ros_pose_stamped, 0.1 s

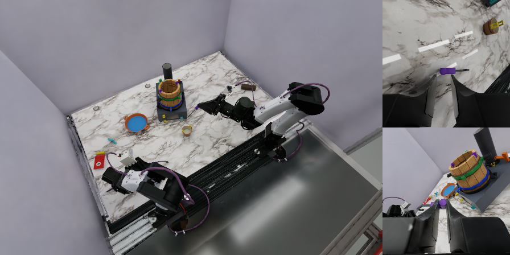R 288 -50 219, 86 48 19, 49 -65 -58, 13. L 222 300 39, 61 -60 -51, -30 -77 56, 27. Camera -183 311 940, 45 -29 -85, -54 -84 0
right_pose: {position: {x: 0.2877, y: -0.0498, z: 0.2185}, orientation: {x: -0.636, y: 0.037, z: -0.648, w: 0.417}}
right_gripper: {position: 0.0135}
left_pose: {position: {x: 0.2223, y: 0.3005, z: 0.0386}, orientation: {x: 0.868, y: -0.032, z: 0.365, w: 0.334}}
left_gripper: {position: 0.0271}

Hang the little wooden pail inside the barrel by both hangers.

right_pose: {position: {x: 0.2877, y: -0.0498, z: 0.2186}, orientation: {x: -0.636, y: 0.037, z: -0.648, w: 0.418}}
right_gripper: {position: 0.0004}
left_pose: {position: {x: 0.2282, y: 0.2990, z: 0.0355}, orientation: {x: 0.868, y: -0.029, z: 0.368, w: 0.332}}
left_gripper: {position: 0.0280}
